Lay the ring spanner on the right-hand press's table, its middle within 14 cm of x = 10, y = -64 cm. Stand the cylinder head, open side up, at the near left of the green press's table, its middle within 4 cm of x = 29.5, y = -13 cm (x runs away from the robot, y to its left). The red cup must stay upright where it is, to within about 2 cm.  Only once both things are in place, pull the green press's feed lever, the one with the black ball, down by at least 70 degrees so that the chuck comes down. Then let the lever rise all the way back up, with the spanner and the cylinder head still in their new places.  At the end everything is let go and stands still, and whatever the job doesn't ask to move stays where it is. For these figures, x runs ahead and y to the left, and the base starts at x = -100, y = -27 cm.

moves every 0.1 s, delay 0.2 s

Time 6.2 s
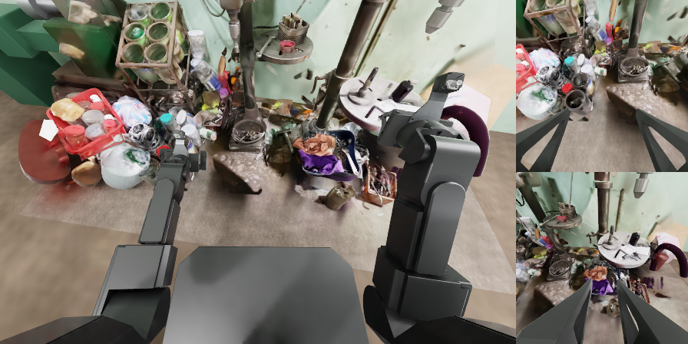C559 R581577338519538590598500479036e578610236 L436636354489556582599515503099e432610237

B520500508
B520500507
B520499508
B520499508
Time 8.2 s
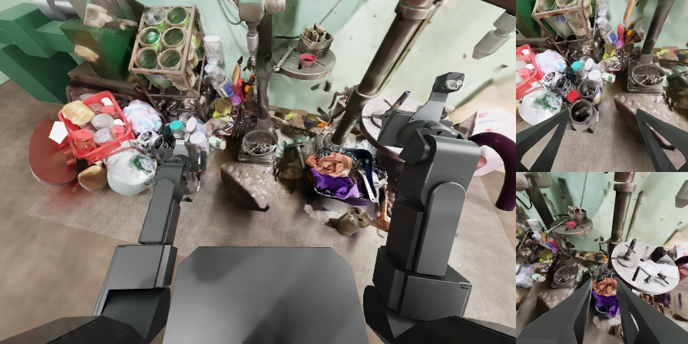C560 R582573334519538591598500480036e580606231 L437631349489556582599515504099e434605232

B520500508
B520500508
B520499508
B520499508
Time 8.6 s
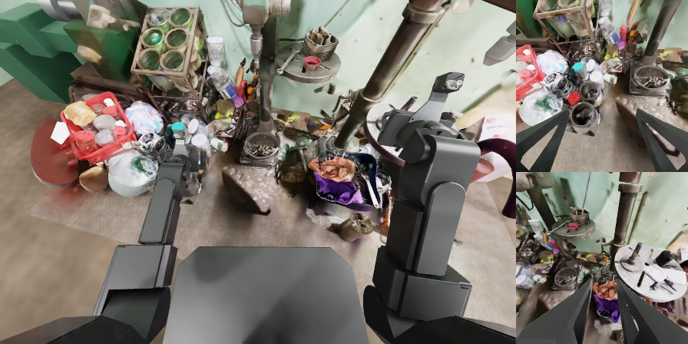C560 R581573335519538590598500480036e579606232 L437632350489556582599515504099e433606233

B520499508
B520499507
B521499507
B521499508
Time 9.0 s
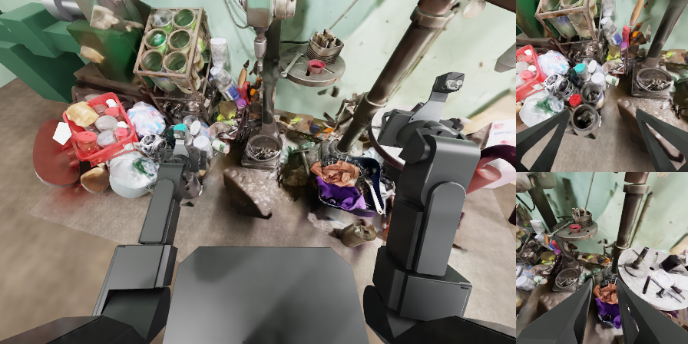C561 R582576331521538590598500478036e578609228 L437634349490556583599515502099e432608232

B521499508
B521499508
B520499508
B520499508
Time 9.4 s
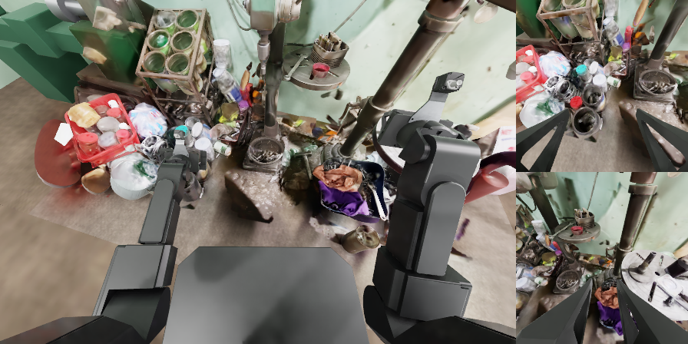C560 R581576334518538591598500481036e580609231 L436635348488556582599515504099e433609231

B520499508
B520500508
B520500508
B520500508
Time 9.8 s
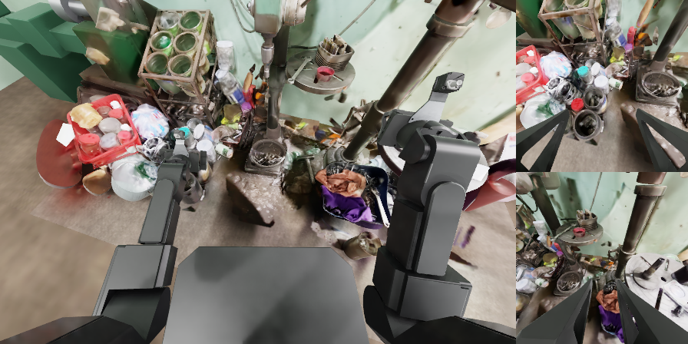C560 R580574333519538590598500479036e577607230 L435632349489556582599515503099e430606232

B521499508
B521499508
B521499508
B521499507
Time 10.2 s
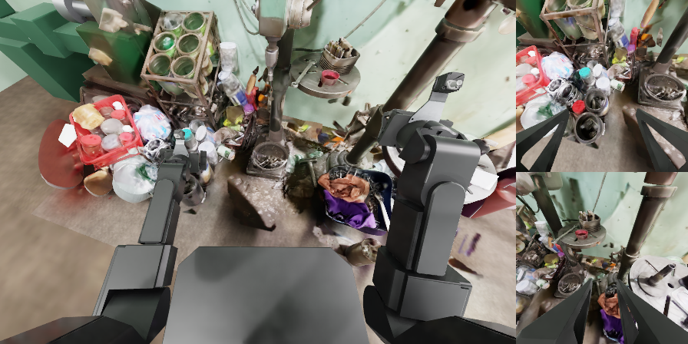C560 R578572337519538590598500479036e576605234 L434630353489556582599515503099e430605236

B520499507
B520499508
B520499508
B520499508
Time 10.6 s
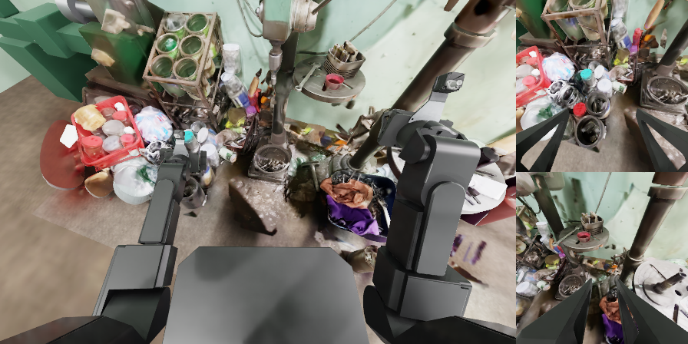C561 R581575330519538590598500479036e579608228 L437634347489556582599515503099e433608230

B520499508
B521499508
B521499508
B521499508
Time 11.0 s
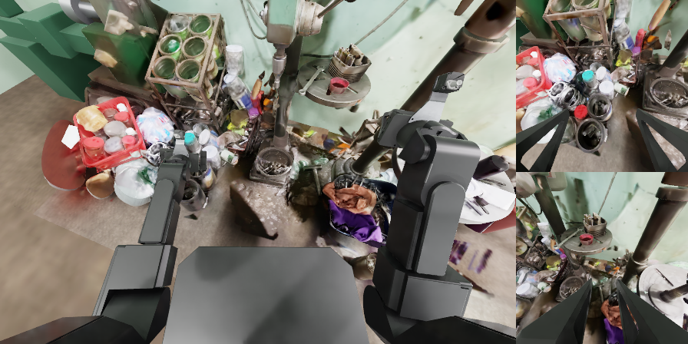C560 R579573332520538590598500479036e576607229 L434632348489556582599515503099e430606231

B521499508
B520499508
B520499508
B520499508
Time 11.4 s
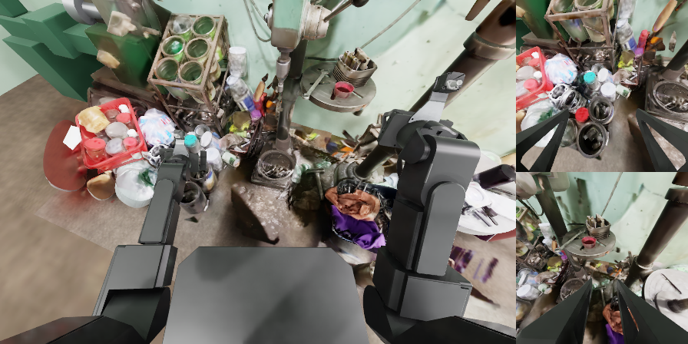C560 R579575334519538590598500480036e577608232 L435633350489556582599515503099e431607233

B520499508
B520500508
B521500508
B521499508
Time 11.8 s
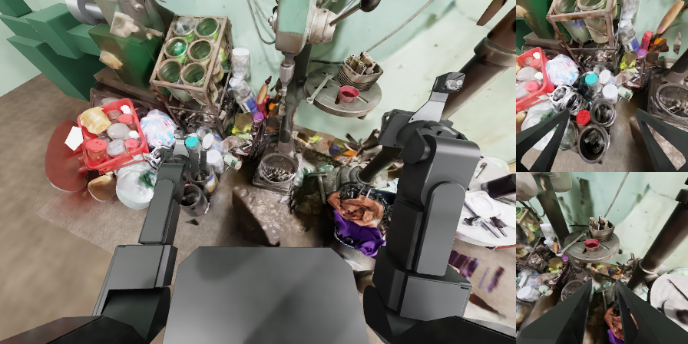C560 R580575333519538591598500480036e578608231 L435633348488556582599515504099e432608231

B521499508
B521499507
B520499507
B520499508
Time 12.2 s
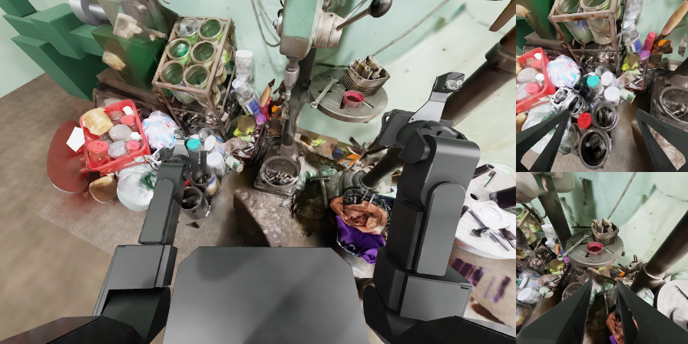C560 R580573336518538591598500481036e579606233 L435631350488556582599515504099e432606233

B515499506
B510500503
B506500502
hold
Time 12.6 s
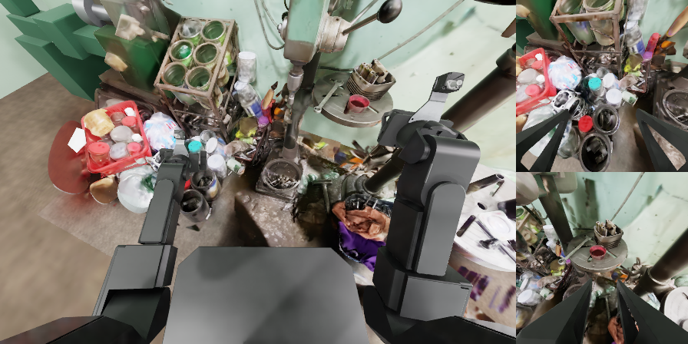C560 R584577332519538590598500480036e581610229 L439635348489556582599515503099e435609231

hold
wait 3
R499504514498502501500
R498509528496504501500
R496509528496503502500
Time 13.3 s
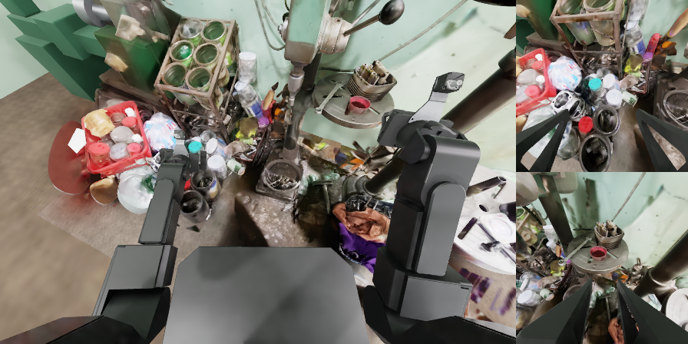C559 R581573331521538590597499477036e577606230 L436632349490556583599515502099e431606232

R492513528495503502500
R493516530495505501500
R488517538494503502500
R491512526496502501500
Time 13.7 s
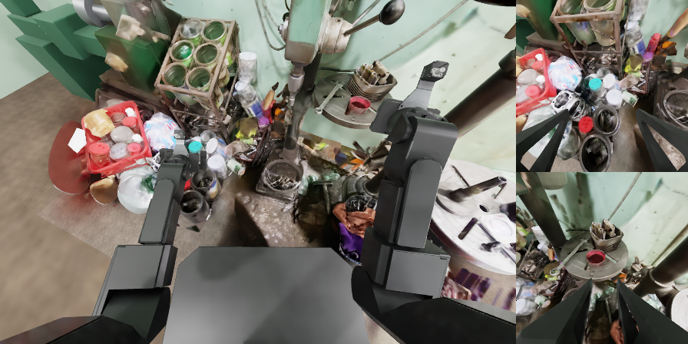C559 R582576341527542587595500470036e573606240 L436632349490556583599515502099e431606232

R494513525496503501500
R493515529495504501500
R488516538494504502500
R490510527496502501500
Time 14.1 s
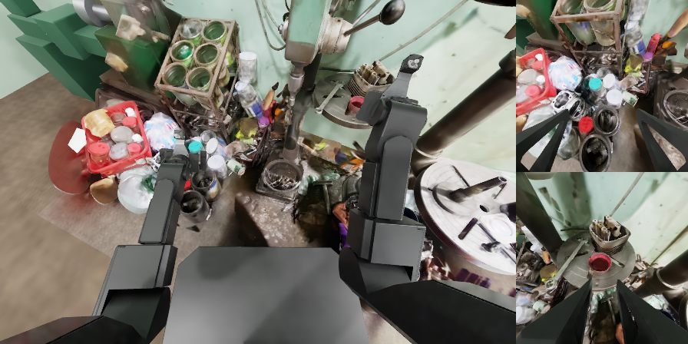C559 R580580352531546583593500464036e568604250 L436632349490556583599515502099e431606232

R491513526496502501500e501490522
R494514529496504501500e502488525
R492512533495503499500
R495508534497504500500
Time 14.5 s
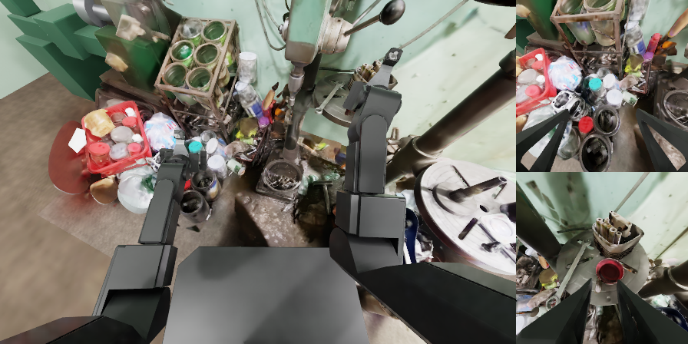C559 R577584363534551579591502459036e564601260 L436632349490556583599515502099e431606232

R490512534497504501500
R489514530496504501500
R491515524496504501500e498484523
R493515519496504500500e502486519
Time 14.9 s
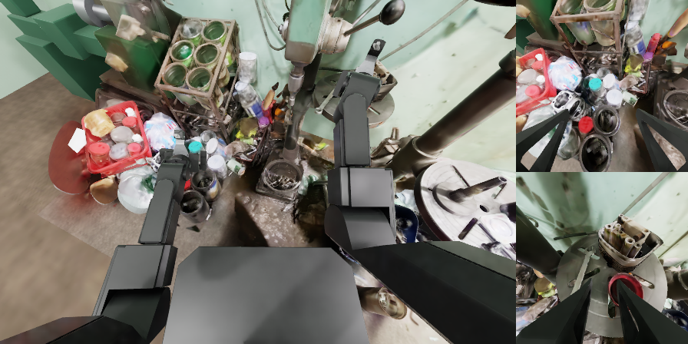C559 R575585377539552576588501453036e561595271 L436632349490556583599515502099e431606232

R492515517496502498500
R498510511498502499500
R495510507498502500500
R493510504499503500500
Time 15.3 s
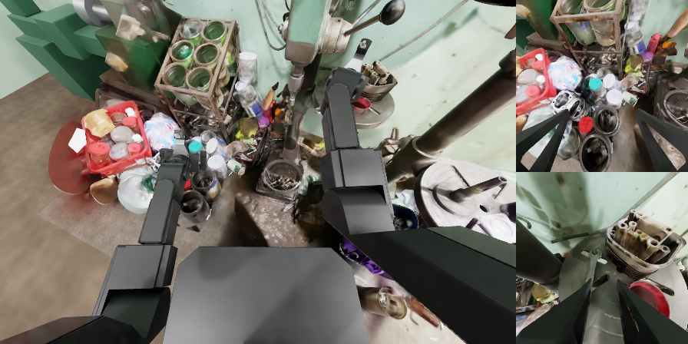C559 R573589384544554572585501448036e560590278 L436632349490556583599515502099e431606232

R492509505e502493507
R494507504499502500500e506493508
R497505505499502498500
R501505505499502498500
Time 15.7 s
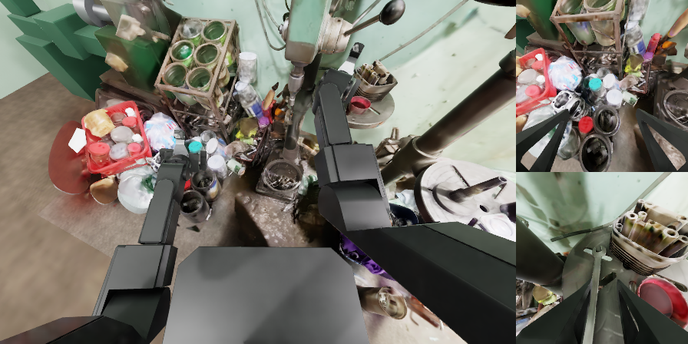C559 R570592385545555570583502445036e558589281 L436632349490556583599515502099e431606232

R498506504499502499500
R499506502
R496504501e504497503
R498501501e505497502
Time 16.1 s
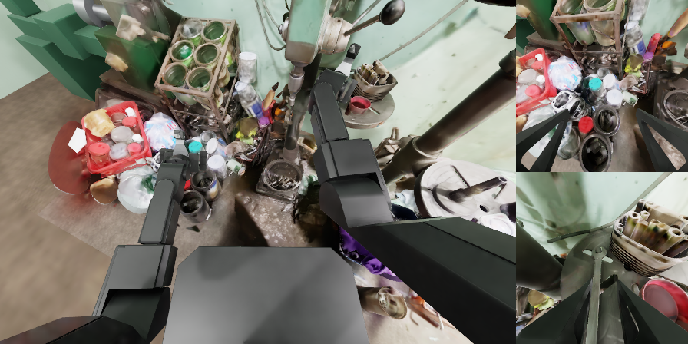C559 R570593387549554569581500442036e558587283 L436632349490556583599515502099e431606232

R501499502
R506499501
R507500500
R505500500
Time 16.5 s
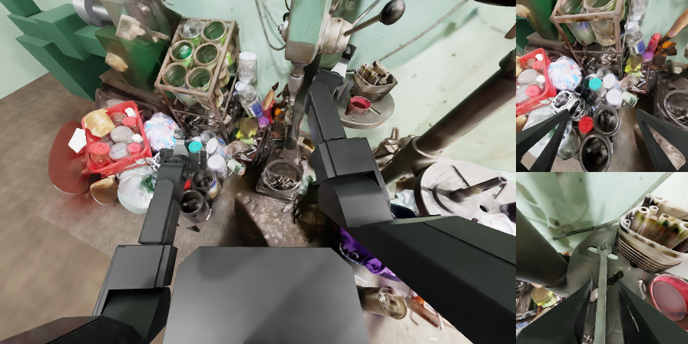C559 R567594387548555569582501442036e558586283 L436632349490556583599515502099e431606232

R503500500
hold
hold
hold
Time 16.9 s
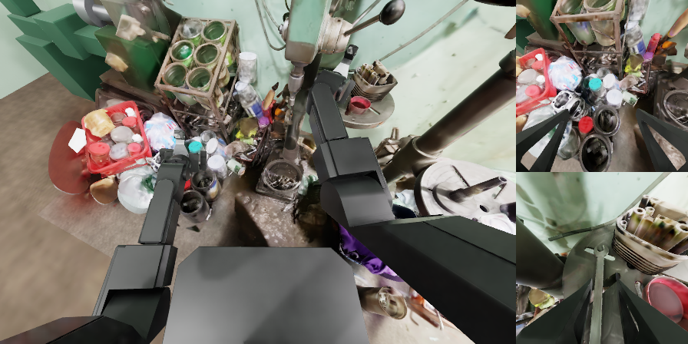C559 R569594387549554568581501442036e559586284 L436632349490556583599515502099e431606232

R499505501498501501500
R498509502497501502500
R497510502496501502500
R497507501497501502500
R497506501e505495505
R496507501498501503500e505494505
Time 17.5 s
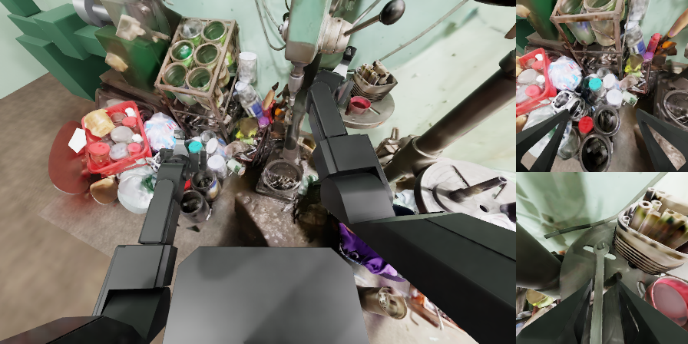C559 R569596388549557566581499441036e559585285 L436632349490556583599515502099e431606232

R498506502497500500500
R501507502497501501500
R500506501
R500504499
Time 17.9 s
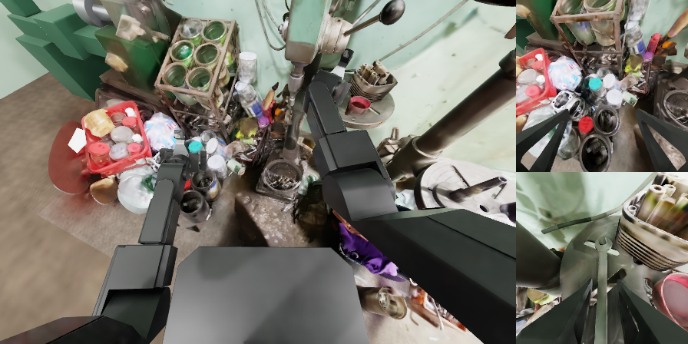C559 R568599388548560564580499440036e559583287 L436632349490556583599515502099e431606232

R499504498
R499504498
R499504498
R499504498
R499504498
R499503499
R498502499
R499502499
R499502499
R500502499
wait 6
R500501499500500500464
R500501499500500500464
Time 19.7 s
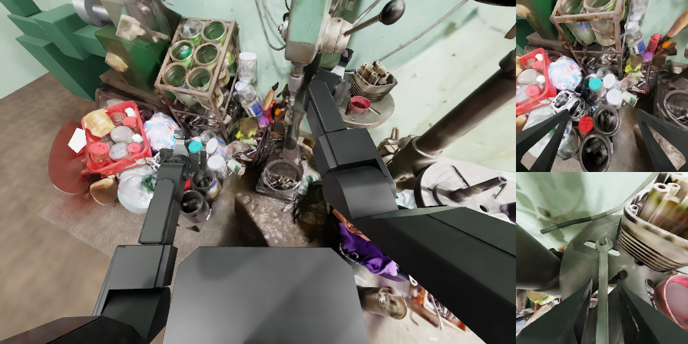C559 R568599389548561563580499440036e559582287 L436632349490556583599515502099e431606232

R500501499499501500479
R500501499499501500487
R501501500500500500487
R501501500500500500487
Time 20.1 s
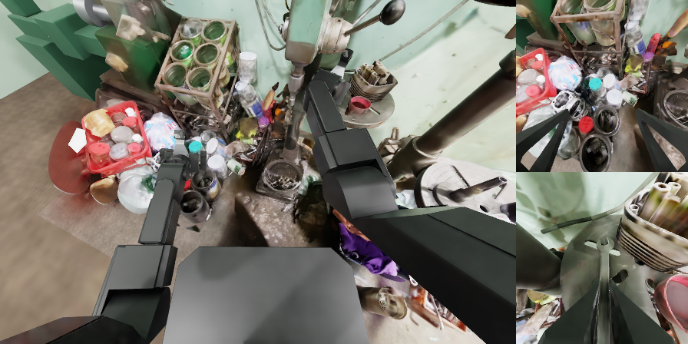C559 R568599389548561563580500440014e559582287 L436632349490556583599515502099e431606232

R501497499
R501493499501501499490
R499487498503499499490
R498481498505497497490
R497477495507495496490
R499471495509494495490e519507491
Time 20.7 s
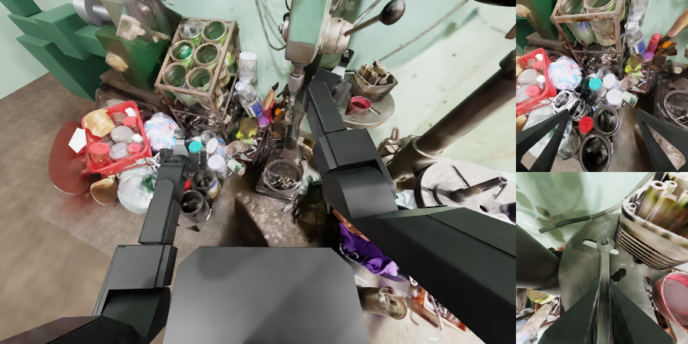C559 R568599388548561563580499440014e560583287 L436632349490556583599515502099e431606232

R501471499509496496490e517502496
R502473504507498497490
R498479505505499499490
R496480505505498500490
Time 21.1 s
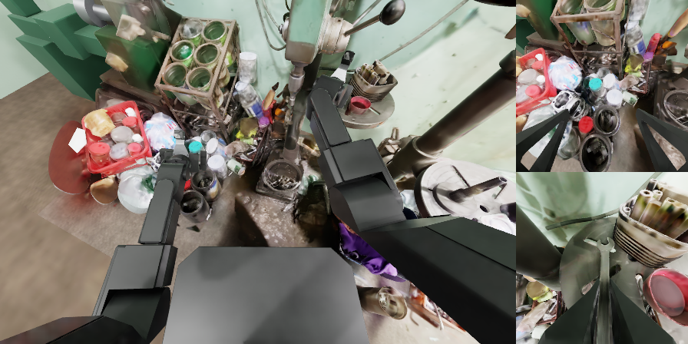C559 R568597385547557567583498444014e564586283 L436632349490556583599515502099e431606232

R497480505505498500490
R497479505505499499490
R499486504504499499490
R500490504
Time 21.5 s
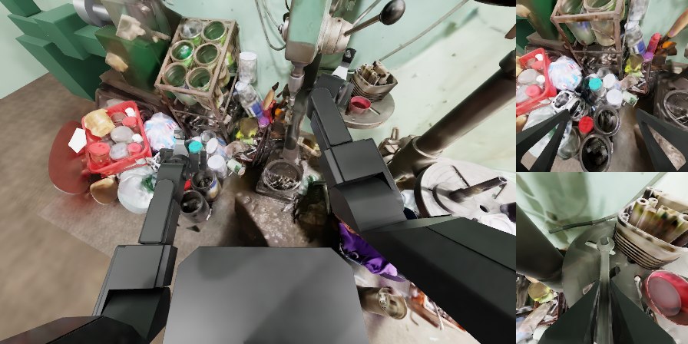C559 R568595385547556568583499444014e564586283 L436632349490556583599515502099e431606232

R501491503
R501494502
R500497501
hold
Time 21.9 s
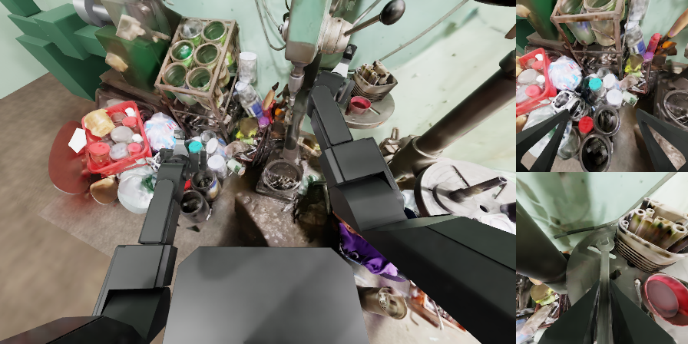C559 R567593386547554570583500445014e564586283 L436632349490556583599515502099e431606232

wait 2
R506497491499493500490
R511494483499485501490
R520490470501484500490
R519492462501485499490
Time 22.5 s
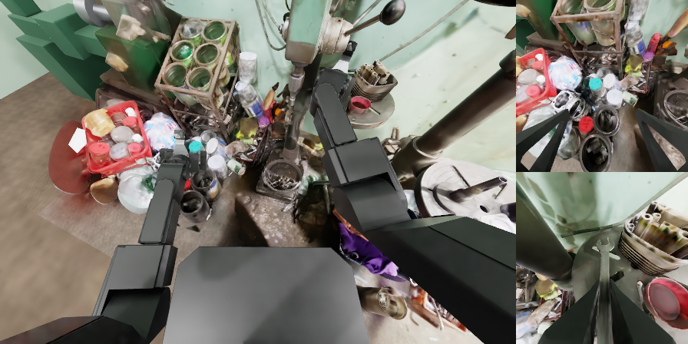C559 R567590385537555575590501456014e570587280 L436632348490556583599515502099e431606232

R509491472502490499490
R508491473502494500490
R508495469500493501490
R511498467500494501490
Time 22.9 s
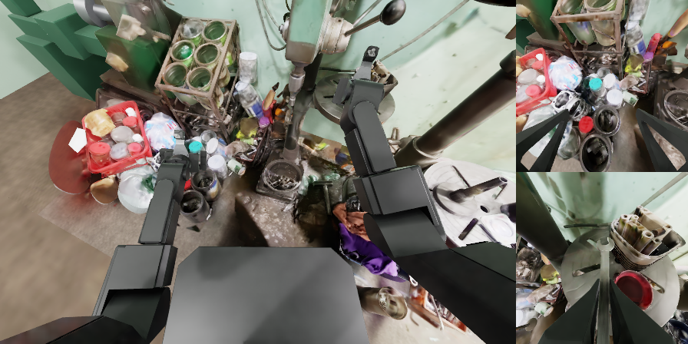C559 R573588374526555580595499469014e584592268 L436632349490556583599515502099e431606232

R518501466499497500490
R516499465499497501490
R514499466499497501490
R517502465
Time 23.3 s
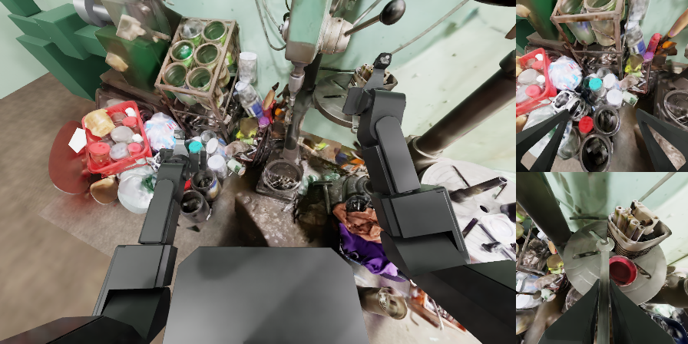C559 R575587362518556581598500479014e591594259 L436632349490556583599515502099e431606232

R516502465499499500490
R515502466
R519503466499499500490
R519503466498499501490
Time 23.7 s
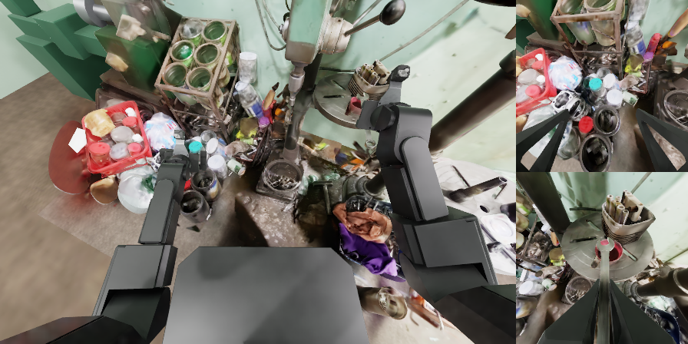C559 R580588349514557581598500482014e598595247 L436632349490556583599515502099e431606232

R521504467e513499463
R520504468499499500490e512498461
R521506467
R525506468499500499490
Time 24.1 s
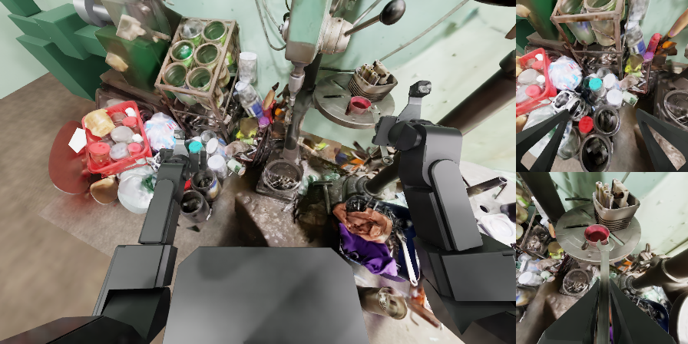C559 R585589337511559580599500486014e605594233 L436632349490556583599515502099e431606232

R524507468
R524507468499499499490
R524509469
R526508469499500499490
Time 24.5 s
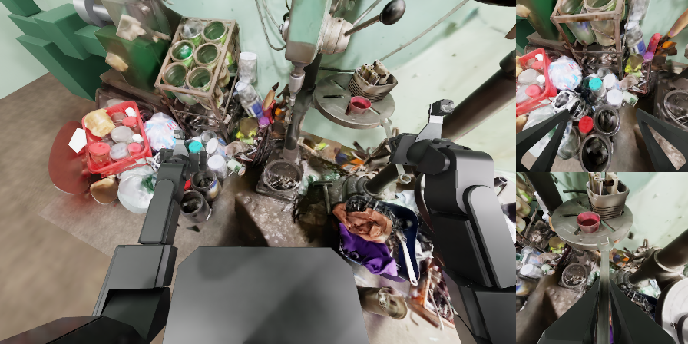C559 R592592325508559580599501489014e610591218 L436632349490556583599515502099e431606232

R525508469
R525509469499500498490
R524509470
R525508469499500499490
